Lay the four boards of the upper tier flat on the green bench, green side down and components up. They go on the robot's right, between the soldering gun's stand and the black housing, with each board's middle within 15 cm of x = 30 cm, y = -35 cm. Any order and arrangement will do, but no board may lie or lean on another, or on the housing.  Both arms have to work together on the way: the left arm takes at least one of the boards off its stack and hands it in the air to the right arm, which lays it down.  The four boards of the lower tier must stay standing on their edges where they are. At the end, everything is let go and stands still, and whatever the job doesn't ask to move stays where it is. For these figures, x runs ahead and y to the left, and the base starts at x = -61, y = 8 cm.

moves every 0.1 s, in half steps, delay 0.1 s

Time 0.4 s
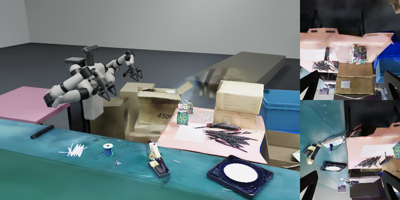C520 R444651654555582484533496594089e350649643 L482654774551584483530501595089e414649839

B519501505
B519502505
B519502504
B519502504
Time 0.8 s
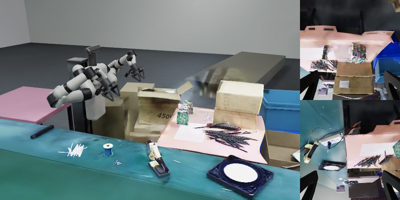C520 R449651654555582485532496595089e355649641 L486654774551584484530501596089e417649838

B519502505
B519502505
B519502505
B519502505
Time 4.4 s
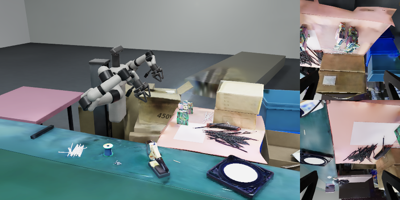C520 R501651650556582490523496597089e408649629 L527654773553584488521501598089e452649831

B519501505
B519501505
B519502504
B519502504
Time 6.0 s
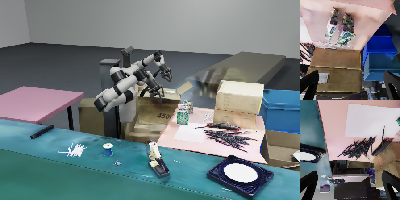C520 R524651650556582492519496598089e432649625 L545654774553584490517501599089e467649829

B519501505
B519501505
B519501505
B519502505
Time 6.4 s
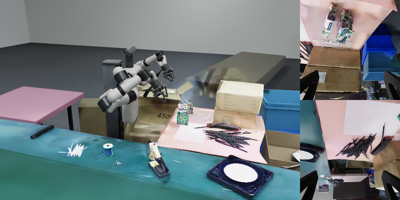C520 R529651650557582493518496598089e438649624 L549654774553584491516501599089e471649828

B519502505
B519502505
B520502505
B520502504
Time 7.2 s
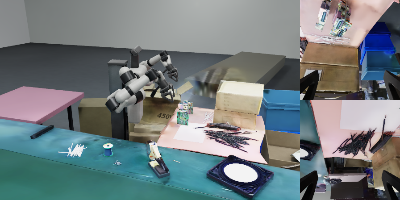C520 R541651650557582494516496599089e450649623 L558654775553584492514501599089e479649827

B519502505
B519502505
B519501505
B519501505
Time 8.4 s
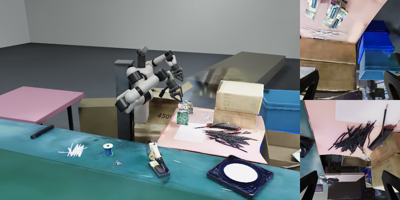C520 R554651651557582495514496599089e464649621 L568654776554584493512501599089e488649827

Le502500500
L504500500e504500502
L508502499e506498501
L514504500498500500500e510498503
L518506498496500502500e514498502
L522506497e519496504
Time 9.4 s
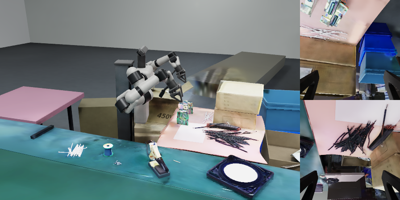C520 R554651651557582495514496599089e464649621 L575658776551585490511505599089e494648827

L535508490496502502500e533490504
L535508488498504502500e533488504
L535508486498504502500e533486504
L535508486498504502500e532482502
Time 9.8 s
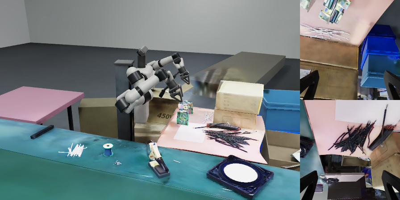C520 R554651651557582495514496599089e464649621 L582661775548587487512508599089e500646828

L534508484498506500500e532480502
L534510482498506502500e534480502
L532510480498506502500e534476502
L530504478500506500500e532474500
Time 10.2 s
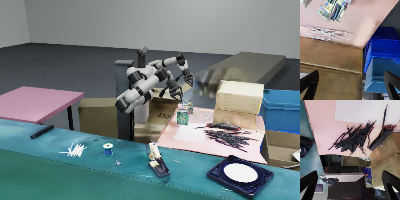C520 R554651651557582495514496599089e464649621 L588666772544588484515510598089e506643829

L528506479500506502500e532472500
L524510477500508502500e532468498
L522506477502508500500e528466499
L515508476504510502500e528464497
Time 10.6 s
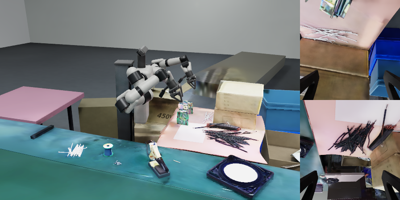C520 R554651651557582495514496599089e464649621 L593669768541589482519511598089e512638829

L509508475504510502500e526464497
L509502477502510500500e522462495
L503506477504510502500e518460496
L498510480504510502500e515460494
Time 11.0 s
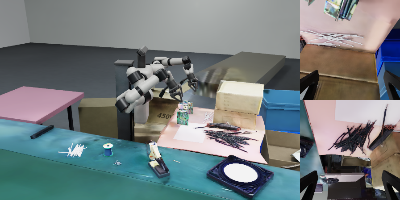C520 R554651651557582495514496599089e464649621 L595674763536591481526510596089e517632828

L496504480504512500500e511458495
L490508483506512501500e507458493
L484510484506512501500e505460493
L486502484504510500500e501460494
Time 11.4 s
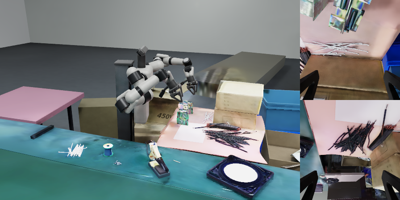C520 R554651651557582495514496599089e464649621 L592678760531593482533507594089e519624827

L481506488504510500500e497460492
L475508491506512499500e495462493
L473508493506512501500e493462493
L469508494504512502500e491466491
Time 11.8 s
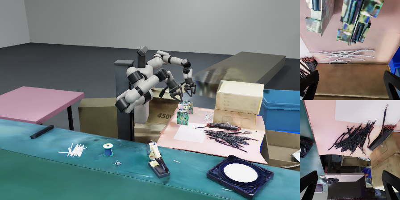C520 R554651651557582495514496599089e464649621 L586682757528594483541505591089e519617825

L473504493504510500500e489466493
L470508497506510499500e487468491
L465508496504512502500e485472492
L470504497504510500500e485472494
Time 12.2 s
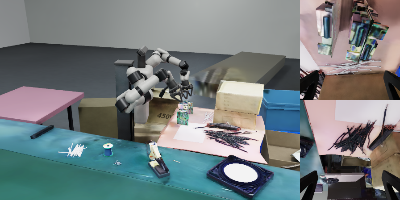C520 R554651651557582495514496599089e464649621 L579686757524596484547503588089e517612824

L466508500504508502500e483474494
L466506500502508502500e483476494
L470504501502508502500e483480496
L472504503502508500500e483482496
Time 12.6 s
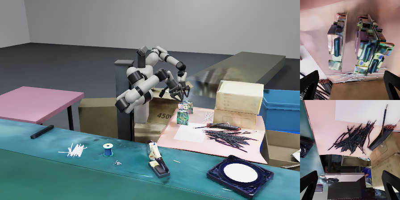C520 R554651651557582495514496599089e464649621 L571689757520597485553502585089e514607823

L472506501502508500500e483484496
L472506501502506502500e485484496
L478502501e487486495
L484500500500504500500e490490497
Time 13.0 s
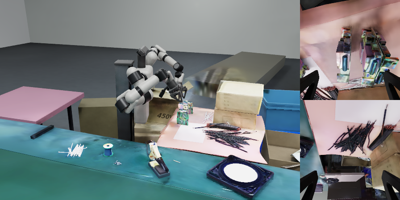C520 R554651651557582495514496599089e464649621 L564691757518597486557502582089e511604822

L488500501e492492499
L488500501500504500500e494494499
L494500501e496496498
L496500498e498498498
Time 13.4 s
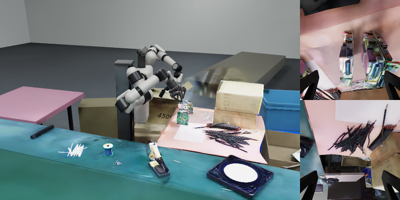C520 R554651651557582495514496599089e464649621 L562691758517597486559501581089e509603821

hold
hold
hold
hold
R500500500500500500478 L502504498502500500460
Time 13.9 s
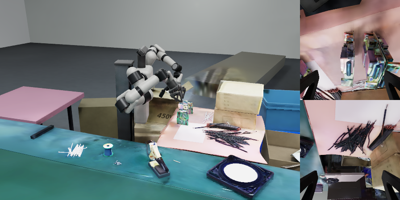C520 R554651651557582495514496599089e464649621 L562691758517597486559502581089e509603821

R500500500500500500478 L502510496502502498460
R500500500500500500489 L499514492502502498464
L499516492502502500484
L497516492
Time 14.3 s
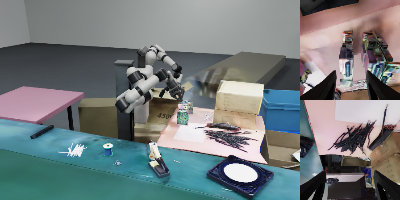C520 R554651651557582495514496599066e464649621 L562693757519597487559500580039e510604821

L497516492502502500500e511496491
L501524494e515496488
L515516492
L517512490
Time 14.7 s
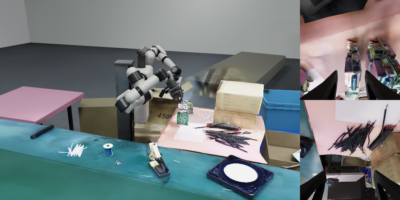C520 R554651651557582495514496599066e464649621 L561697756518598488560499580038e512604820

L504518496
L500518498
L500516498
L500514496
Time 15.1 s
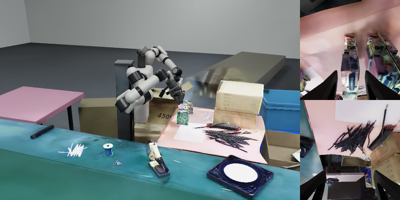C520 R554651651557582495514496599066e464649621 L563699755519597487561499580038e515606820

L502516498e511496491
L500516500e511494489
L508502497
L511496495
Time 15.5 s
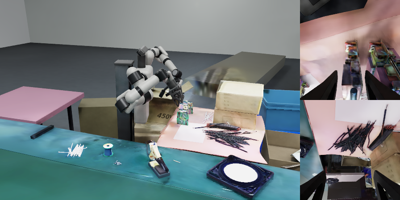C520 R554651651557582495514496599066e464649621 L562703755518598488560499580038e516606819

L504500498
hold
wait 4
L500500500500500500471
L500500500500500500471
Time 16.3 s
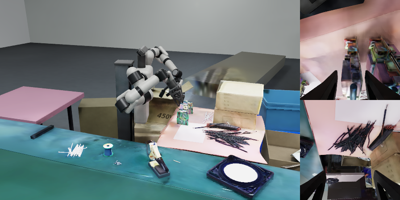C520 R554651651557582495514496599066e464649621 L563703755518598487560499580031e516606818

L500500500500500500484
L500500500500500500488
L500500500500500500488
L502500500500500500488
R508506501510504501500 L502480500
R518514502518506500500 L502460500
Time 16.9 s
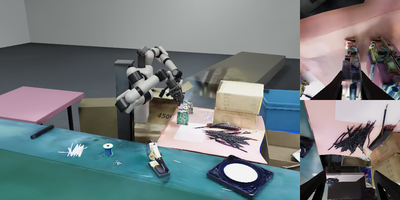C520 R554651651557582496514495599066e464649621 L563702755518597487560499580022e516605818

R522520501522508499500 L500438500
R520520502522510499500 L496428502
R520518502522510499500 L498428502
R522518501524510499500e504522502 L500430500
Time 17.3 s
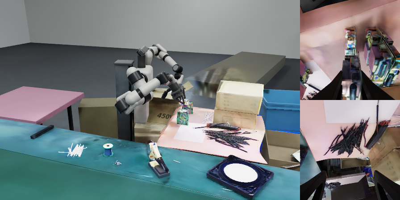C520 R559655652557582505519481596066e463651621 L564691754519597487560499580022e513601818

R522518501524508499500e504524502 L499446478496498504490
R524508501522508497500 L501458458493498507490e512478482
R520504500518508498500 L503478439489500509490e534488478
R516512498516508500500 L506490431487498510490
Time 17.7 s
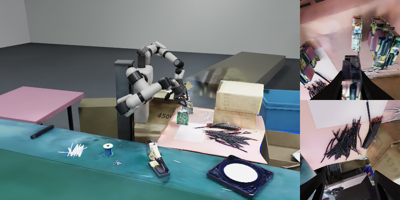C520 R563659653557581515523467591066e464654622 L564682749516597484559504581022e513597816

R516510498516508500500 L507496421483498512490
R510508497510506501500e502518504 L505498453491498507490
R508506499510504499500e504520504 L503500453491498509490
R512502499512506497500 L503500439487496512490
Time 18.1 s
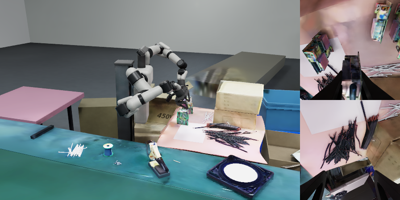C520 R565662653557580520527458587066e464656622 L565680737510596476557515581022e521598812

R516504498514506498500 L507500423485496512490
R512506499510504499500 L500502448491498509490
R512506499510506499500 L502502449491498509490
R514508498514506500500 L505500437487496512490
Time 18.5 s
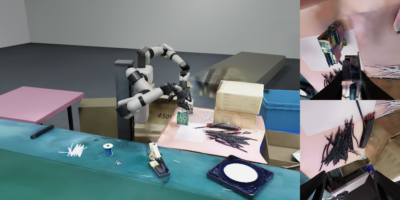C520 R568663653559577524528452583066e464658622 L567680725504595468554525580022e529600808

R514512500516506500500 L507500423483496514490
R510506499510506501500 L498500446489500511490
R510506497510506501500 L500500448491498509490
R512510499512506501500e502516504 L503498435487496512490
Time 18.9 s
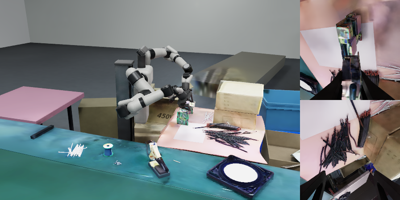C520 R570664654560575529530446578066e464659623 L568681714498592460550535579022e537604803

R516512498516506500500e502516504 L507498421483496514490
R512500497510506497500 L498500446489500511490
R512500499510504497500 L500500448489498509490
R514506498512506499500 L503498435485496512490
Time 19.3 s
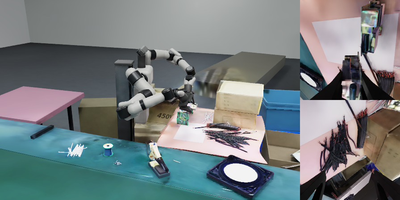C520 R572667654560573533533440573066e464661623 L570681702494588453546544577022e543609798

R516510498514508500500 L505498421483496514490
R512506497510506501500 L496498444489500511490
R512510499510504501500 L498496444487498512490
R516514502512504501500 L502494433485496514490
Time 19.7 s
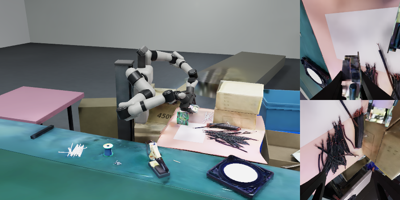C520 R574669655561570537534434567066e464661623 L571681690489583446541553574022e549614792

R518514500512506501500 L506496425483496514490
R514510498506504499500 L496496444487500510490
R514512502 L497498456489500509490
R517514506502502502500e512504497 L501496460491498509490
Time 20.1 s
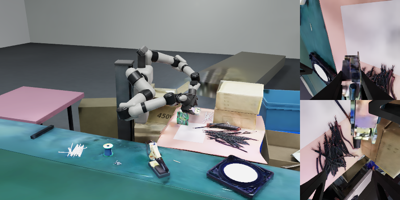C520 R577671655562567540536430562066e465661623 L573680678485578439536562570022e553620786

R515514506e512504497 L499496460491498509490
R513504505 L496494464493500507490
R510504501 L499496472493498507490
R511504505 L499496478494498505490
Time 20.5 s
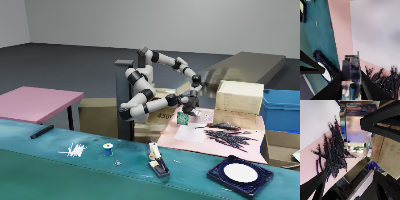C520 R579674656562567540537430561066e466662622 L573680672483574435533566568022e555623782

R508504503502502500500 L498496482494500505490
R506502503 L498494484494500505490
R506504503 L498496486494500505490
R506504503 L496498486
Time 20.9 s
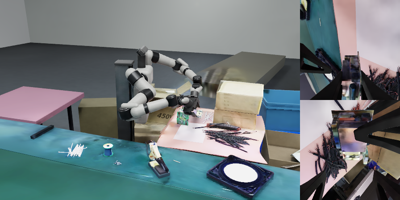C520 R581675657563567540537429560066e467661622 L574680669482572433531568566022e556625780

R506504503 L496496484
R506502501 L497494488496500502490
L497496494
hold
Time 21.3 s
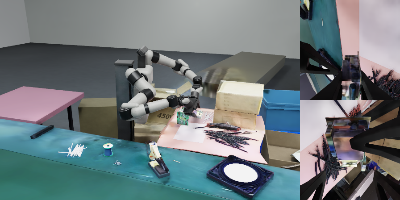C520 R581676657563567540537429560066e467661622 L574680667481571432530570565022e556626778

L498496498
L498496498
hold
hold
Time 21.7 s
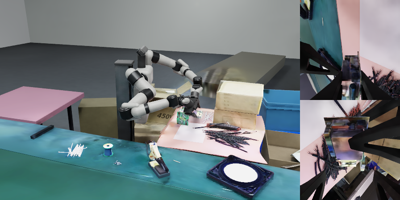C520 R582676657563567540537429560066e468661621 L574680667481571432530570565022e556626778

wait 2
R509508505
R513516509500498498500
R513516511
R513512509
R511510507
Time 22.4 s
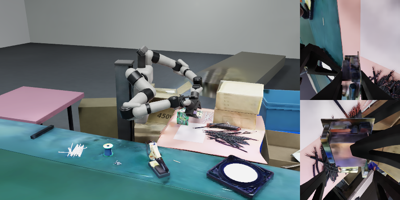C520 R584679658563566540536429560066e469659620 L574680666481571432529570565022e556626778

R507508505500498498500
R507508505
R507508505
R507506505
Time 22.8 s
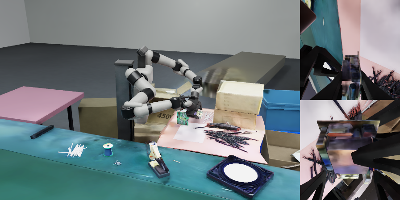C520 R586681660563566541535429560066e471658619 L574680666481571432529570565022e556626778

R506504503
R502502502
hold
hold
